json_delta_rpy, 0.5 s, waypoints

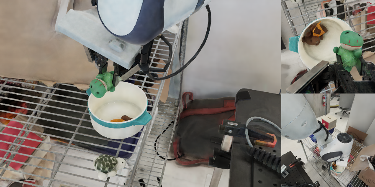R 614 -138 109, 21 -3 -98, 96 -19 21, 29. Camera 387 379 594, 21 -69 -69, -96 -30 0

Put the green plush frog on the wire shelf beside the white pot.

{"arm": {"position": {"x": -7.0, "y": 0.6, "z": 6.0}, "rotation": {"roll": -0.4, "pitch": 0.7, "yaw": -0.6}, "grip": 0.00}}
